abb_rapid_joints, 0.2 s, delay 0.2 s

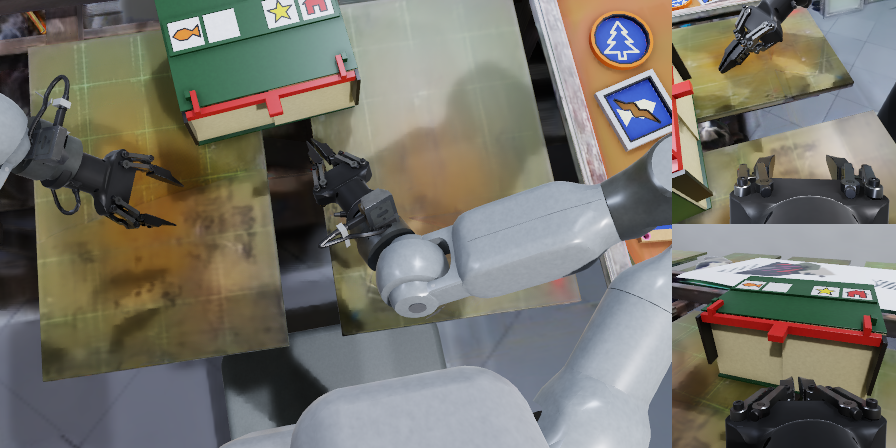R joints 41 48 -98 133 103 17 62, 493 -26 129, 82 32 -47, 36 -93 0, 9. L joints -53 -31 92 -89 -50 -2 76, 426 190 159, -20 -61 -76, -95 31 0, 60. Camera 112 5 1153, 24 -4 -97, -18 -98 0
T_ROB_R: MoveAbsJ [40.6,48.2,-98.3,132.9,102.6,16.6,61.6], vmax, fine, tool0;
T_ROB_R: g_MoveTo 8.7;
T_ROB_L: MoveAbsJ [-52.9,-31.2,91.7,-89.3,-49.7,-1.9,75.6], vmax, fine, tool0;
T_ROB_L: g_MoveTo 60.1;

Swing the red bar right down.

T_ROB_R: MoveAbsJ [41.6,45.4,-100.1,134.5,100.8,15.7,59.1], vmax, fine, tool0;
T_ROB_R: g_MoveTo 8.0;
T_ROB_L: g_MoveTo 60.5;
